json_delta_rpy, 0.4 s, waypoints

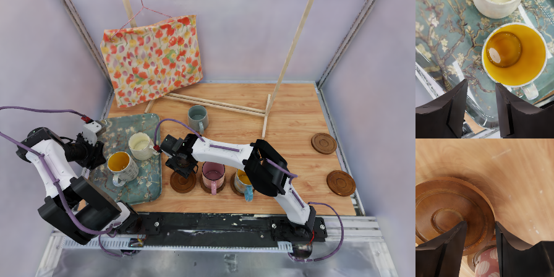R 206 117 43, 15 26 -95, 87 -50 0, 37. L 208 423 171, 53 -30 -79, -54 -84 -4, 36. Camera -117 12 856, 51 2 -86, 2 -100 -2

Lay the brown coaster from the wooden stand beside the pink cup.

{"right": {"position": {"x": 1.1, "y": 1.0, "z": -18.9}, "rotation": {"roll": -0.5, "pitch": 0.5, "yaw": -0.1}, "grip": 0.00}, "left": {"position": {"x": 20.4, "y": -11.0, "z": -12.1}, "rotation": {"roll": 3.3, "pitch": 5.4, "yaw": 1.0}}}
